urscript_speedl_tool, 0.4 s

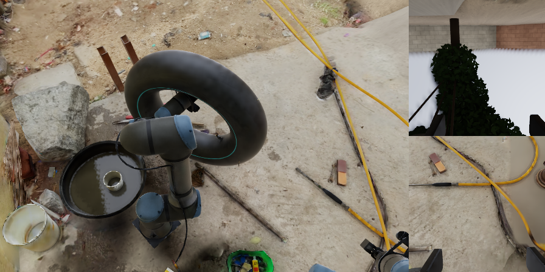R 541 966 201, 36 87 34, 70 -1 -72, 88. L 37 972 978, 68 -9 72, -73 -1 69, 88. Camera 1523, 0 83 56, 100 0 0

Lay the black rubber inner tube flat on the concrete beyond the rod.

speedl(in_tool([0.000, 0.000, 0.000, 0.00, 0.00, 0.00]), a=5) # right
rq_move(0) # right
speedl(in_tool([0.015, -0.036, 0.014, 0.02, -0.01, -0.01]), a=5) # left
rq_move(0) # left
